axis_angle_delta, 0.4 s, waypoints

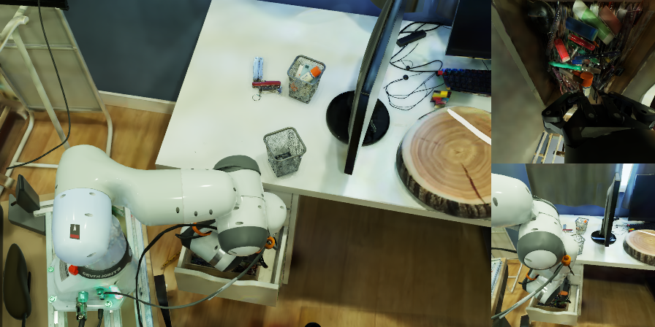R 271 206 -297, -26 26 -93, -38 -91 -15, 24. Camera 183 -659 1476, 12 55 -83, 98 -21 0

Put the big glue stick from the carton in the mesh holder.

position: -0.8 -2.4 10.7; rotation: -0.90 0.40 -0.20 1.0; gripper: 0.0
